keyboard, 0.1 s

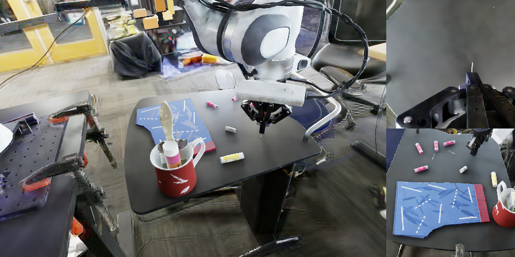R 166 392 482, 1 100 1, -92 1 39, 1. Camera 414, -5 61 79, 100 9 0

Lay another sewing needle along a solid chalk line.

> a24 w20 q2 x1
